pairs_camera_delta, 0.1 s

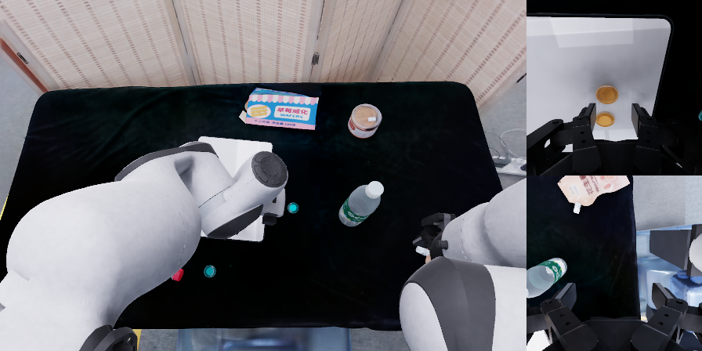R 261 157 532, 2 43 90, -10 90 -42, 85. L -88 99 843, -30 34 89, -10 92 -38, 41. Camera 857, -1 -39 -92

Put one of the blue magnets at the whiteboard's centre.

L: position x=-20 y=+45 z=-42 rotation rx=-1.7 ry=+7.6 rz=-2.8 grip=+1
